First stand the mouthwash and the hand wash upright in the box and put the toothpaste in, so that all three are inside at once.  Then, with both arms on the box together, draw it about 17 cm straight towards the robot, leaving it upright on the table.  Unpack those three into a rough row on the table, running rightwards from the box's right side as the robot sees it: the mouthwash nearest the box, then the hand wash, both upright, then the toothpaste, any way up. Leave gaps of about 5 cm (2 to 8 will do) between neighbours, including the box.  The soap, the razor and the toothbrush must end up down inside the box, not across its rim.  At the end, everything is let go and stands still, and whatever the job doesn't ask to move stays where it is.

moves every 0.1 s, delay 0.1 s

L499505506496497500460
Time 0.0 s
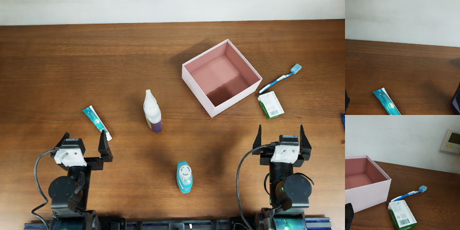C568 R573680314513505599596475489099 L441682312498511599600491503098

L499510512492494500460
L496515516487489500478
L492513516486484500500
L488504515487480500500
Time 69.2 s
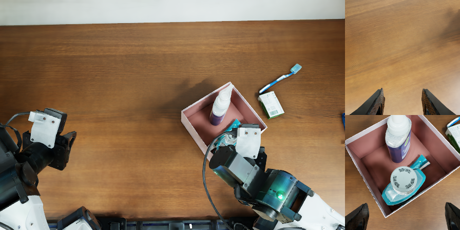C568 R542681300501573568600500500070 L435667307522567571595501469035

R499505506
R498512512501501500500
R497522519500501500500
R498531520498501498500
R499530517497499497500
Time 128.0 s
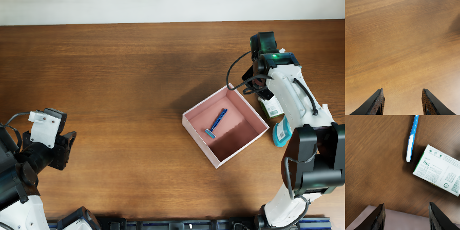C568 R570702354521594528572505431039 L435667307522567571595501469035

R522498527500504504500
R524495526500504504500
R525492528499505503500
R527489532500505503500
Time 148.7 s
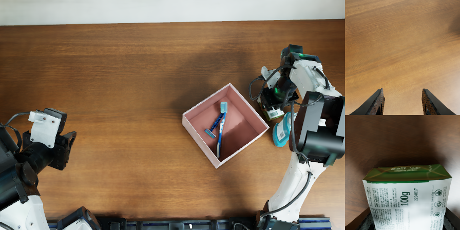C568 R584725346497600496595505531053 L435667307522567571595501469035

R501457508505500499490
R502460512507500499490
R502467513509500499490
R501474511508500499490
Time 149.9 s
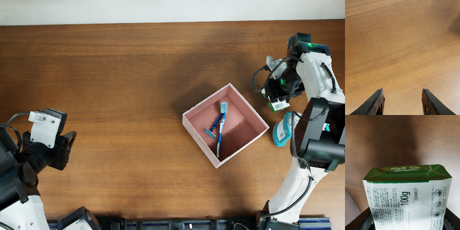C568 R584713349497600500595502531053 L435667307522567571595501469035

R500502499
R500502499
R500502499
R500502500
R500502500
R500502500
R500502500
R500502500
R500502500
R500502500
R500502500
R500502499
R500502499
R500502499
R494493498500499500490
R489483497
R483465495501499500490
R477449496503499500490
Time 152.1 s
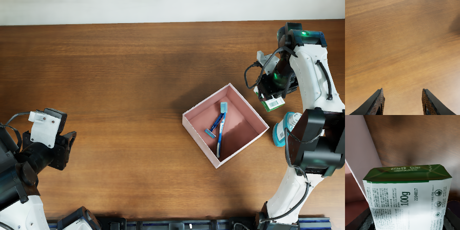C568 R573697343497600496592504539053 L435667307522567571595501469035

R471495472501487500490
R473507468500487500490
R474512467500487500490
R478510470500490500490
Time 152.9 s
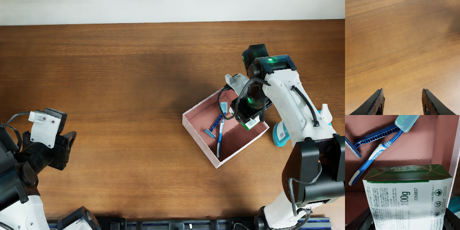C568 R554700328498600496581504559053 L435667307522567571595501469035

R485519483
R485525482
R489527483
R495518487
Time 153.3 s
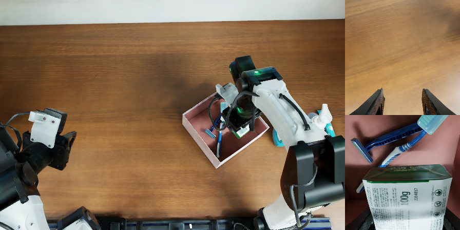C568 R549707325498600497581504559053 L435667307522567571595501469035

R498517489
R498517491
R498518490
R499517490
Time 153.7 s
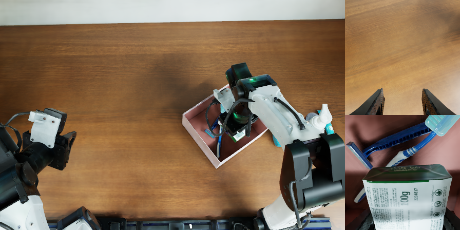C568 R548712323497600498581503558053 L435667307522567571595501469035

R500516492
R501516493
R501515492
R502516492498502500490
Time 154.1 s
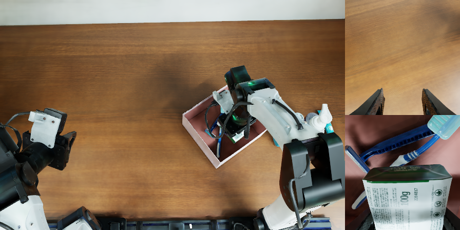C568 R548714324497600500581503558053 L435667307522567571595501469035

R503518492498502500490
R504519492497502499490
R503516491496502499490
R503514491496501499490
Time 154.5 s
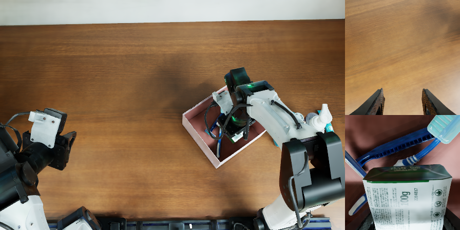C568 R548716324497600501582502558053 L435667307522567571595501469035

R503512491497501499490
R502511491497501499490
R502511491497501499490
R502511491497501499490
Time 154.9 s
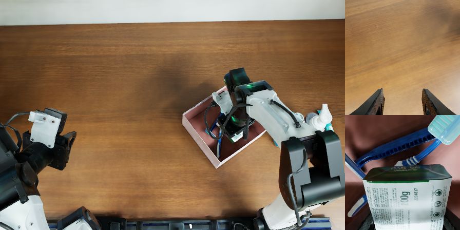C568 R548717324497600501582502558053 L435667307522567571595501469035

R502509493497501499490
R502505496
R501502498
hold
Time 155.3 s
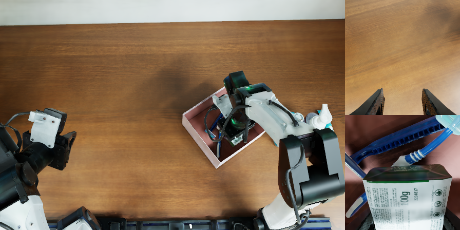C568 R548719322497600498582503557053 L435667307522567571595501469035

hold
hold
hold
R500501501500500500514
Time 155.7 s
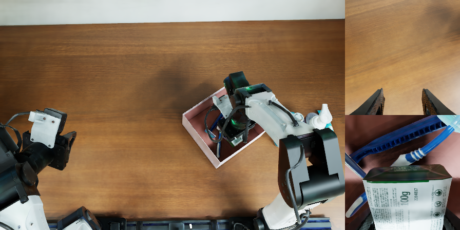C568 R548720322498600498582503557053 L435667307522567571595501469035

R500503501500500500513
R500503500500500500509
R500503499
R501492496500500501500
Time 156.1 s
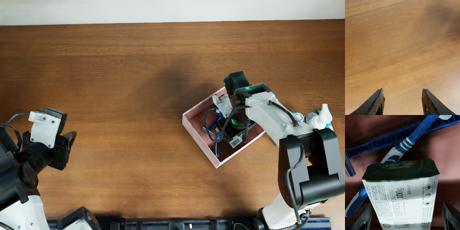C568 R548720323497600499582503557065 L435667307522567571595501469035

R502482494501501501500
R502461491505502503500
R502442491509504505500
R502428492514505507500
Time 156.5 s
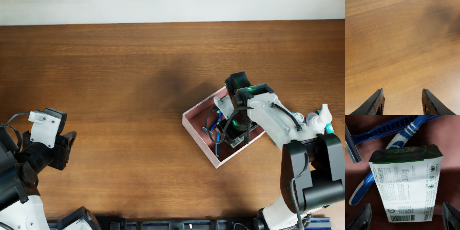C568 R549715319498600498583503556065 L435667307522567571595501469035

R502424494515506508500
R500421496513505508500
R499420496511504507500
R497444500508502506500
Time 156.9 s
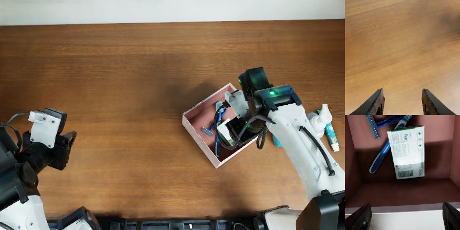C568 R551693314495600508585500552065 L435667307522567571595501469035

R496468504507502505500
R497485502503501504500
R497489501502501503500
R497489501502500503500
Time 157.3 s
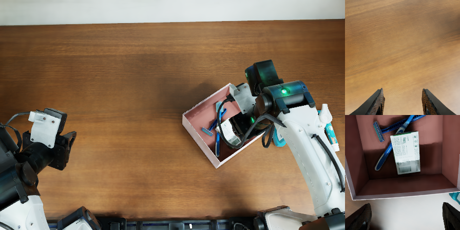C568 R551685315493599512586500551065 L435667307522567571595501469035

R497489501502500503500
R497490502502500503500
R498492501502500502500
R499495501
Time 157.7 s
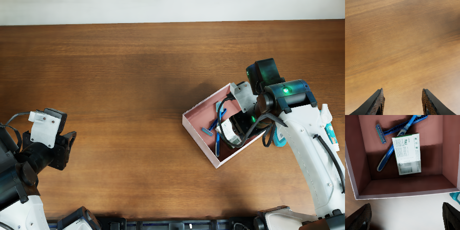C568 R550683315491599513586501551065 L435667307522567571595501469035

R500497500
hold
hold
hold
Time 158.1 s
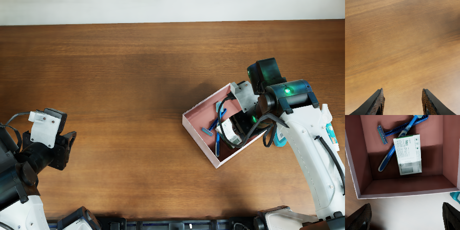C568 R550682315491599514586501551065 L435667307522567571595501469035

hold
hold
hold
hold
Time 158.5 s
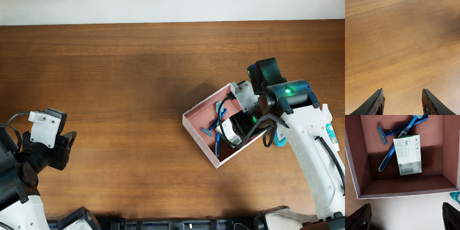C568 R550682315491599514586501551065 L435667307522567571595501469035

hold
hold
hold
hold
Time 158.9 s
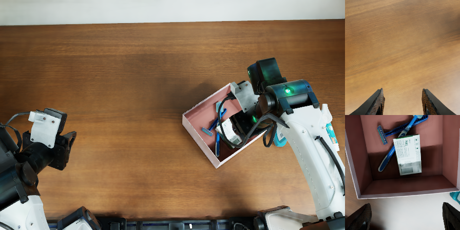C568 R550682315491599514586501551065 L435667307522567571595501469035

hold
hold
hold
hold
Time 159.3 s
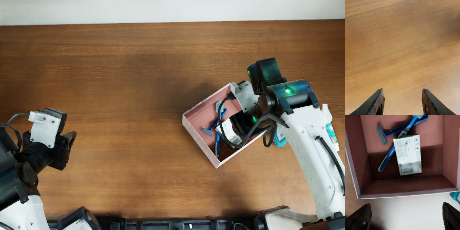C568 R550682315491599514586501551065 L435667307522567571595501469035

done
